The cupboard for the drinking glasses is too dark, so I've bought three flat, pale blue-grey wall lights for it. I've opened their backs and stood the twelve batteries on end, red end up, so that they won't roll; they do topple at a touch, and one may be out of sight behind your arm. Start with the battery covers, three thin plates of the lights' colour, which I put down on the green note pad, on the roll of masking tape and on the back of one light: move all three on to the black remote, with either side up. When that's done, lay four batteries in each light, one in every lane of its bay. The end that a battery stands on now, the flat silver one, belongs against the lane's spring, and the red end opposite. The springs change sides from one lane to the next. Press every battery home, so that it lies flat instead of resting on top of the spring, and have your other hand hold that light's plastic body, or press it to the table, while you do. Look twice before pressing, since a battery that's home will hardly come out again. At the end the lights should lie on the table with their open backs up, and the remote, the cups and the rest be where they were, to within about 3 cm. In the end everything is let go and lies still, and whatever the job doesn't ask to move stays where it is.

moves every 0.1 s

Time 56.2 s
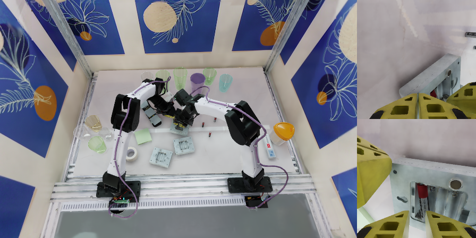C559 R496734382463593506590537477014 L493737394562574475565433463000

L503490502
L502493502
L501497501
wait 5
R500502498
R500503497
R501504494
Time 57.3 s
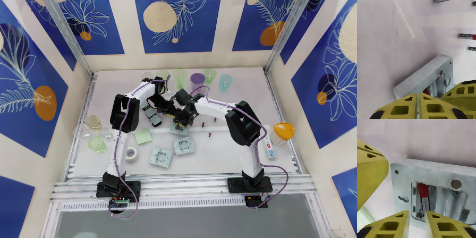C559 R496734382464593507590537477014 L494735394563573476564433463000

R502505492
R502505492
R501501494
R500498496
R500496498
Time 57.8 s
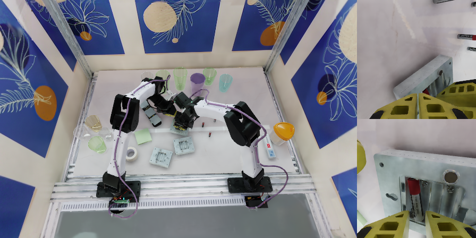C559 R497737379465594505591535477014 L494734394564573476564433463000

R501495499
R500493501
R500494501
R501494500
R501494500
